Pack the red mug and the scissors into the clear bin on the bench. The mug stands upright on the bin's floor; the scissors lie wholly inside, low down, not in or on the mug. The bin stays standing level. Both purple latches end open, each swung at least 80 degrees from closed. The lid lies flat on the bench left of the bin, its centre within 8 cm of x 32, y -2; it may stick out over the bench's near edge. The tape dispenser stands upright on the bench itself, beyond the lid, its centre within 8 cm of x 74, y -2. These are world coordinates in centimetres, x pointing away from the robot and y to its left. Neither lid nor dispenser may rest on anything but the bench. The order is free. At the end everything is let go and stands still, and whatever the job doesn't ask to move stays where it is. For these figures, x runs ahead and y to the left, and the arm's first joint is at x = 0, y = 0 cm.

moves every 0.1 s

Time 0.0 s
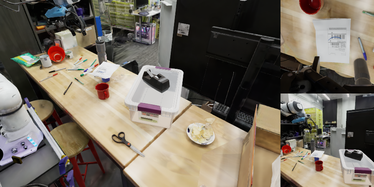C538 R407588494522597504413518545088e344521381

R504512493499494500500
R507524486498488500500
R511535479498483500491
R512539474498481500491
R511539472499480500488
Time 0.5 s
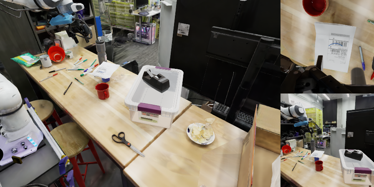C538 R410599489521598504407519531079e344521379

R509537472499479500500
R508536472499479500491
R507536472499479501495
R507536473499479501491
R507537473499479501495
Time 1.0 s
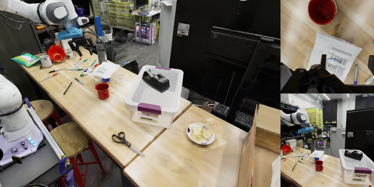C538 R415612481519598505402519509069e344521376

R508537474499479500492
R508537474499478500500
R508536474499478500492
R509536475499478500500
R510536475499479499492
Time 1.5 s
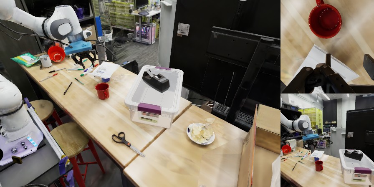C538 R419629470516599506403517481055e347521375

R511537476499479499500
R511539477499478499492
R512540479498478499495
R512542482498479499493
R512543486498480500500
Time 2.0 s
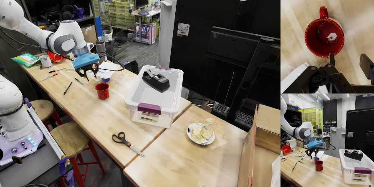C538 R423643461513599508411515457044e351521376

R511543491499485500500
R510539495499491499500
R508534498500495499500
R506522501500497499500
R506518502
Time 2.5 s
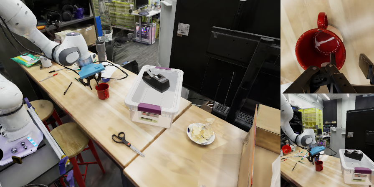C538 R425656459512599507415514450043e358521384

R506514503
R506513503
R505512502
R505511502
R505510503
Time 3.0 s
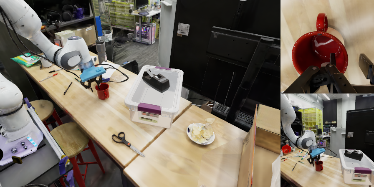C538 R425661459512599507415514449043e361521388

R505510503
R505510503
R504507503
R504504503
R504501503
